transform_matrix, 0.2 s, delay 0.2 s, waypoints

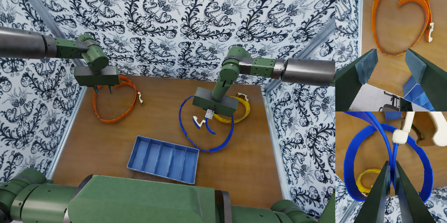R 380 -181 194, 0 -1 -100, 28 96 -1, 6. L 444 301 220, 4 18 -98, 27 -95 -17, 51. Camera 65 -34 829, 44 4 -90, 10 -99 0
right matrix: -0.959 0.282 0.002 0.380 0.282 0.959 -0.007 -0.181 -0.004 -0.006 -1.000 0.194; gripper: 0.006
left matrix: 0.963 0.268 0.038 0.444 0.257 -0.949 0.184 0.301 0.085 -0.167 -0.982 0.220; gripper: 0.051

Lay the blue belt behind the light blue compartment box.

right matrix: -1.000 -0.013 -0.001 0.444 -0.013 1.000 -0.007 -0.125 0.001 -0.007 -1.000 0.254; gripper: 0.000
left matrix: 0.962 0.270 0.038 0.444 0.259 -0.948 0.184 0.302 0.086 -0.167 -0.982 0.220; gripper: 0.050
